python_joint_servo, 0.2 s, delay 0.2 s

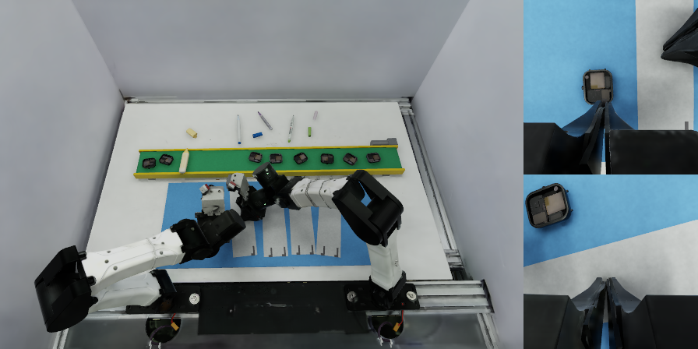R joints 47 116 66 1 -33 -14, 248 89 22, -3 77 -63, 96 -17 -24, 0. L joints -58 64 35 -37 -37 -52, 185 163 80, 69 5 -72, 4 -100 -2, 3. Camera -162 26 962, 52 0 -86, -1 -100 -1
right.servo_j([0.815, 2.024, 1.146, 0.010, -0.574, -0.237])
right.gripper.move(0.000)
left.servo_j([-1.020, 1.108, 0.603, -0.650, -0.646, -0.908])
left.gripper.move(0.003)

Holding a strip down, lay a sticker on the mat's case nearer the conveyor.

right.servo_j([0.821, 2.032, 1.145, -0.028, -0.572, -0.242])
left.servo_j([-0.585, 1.028, 0.502, -0.336, -0.321, -0.348])
left.gripper.move(0.000)
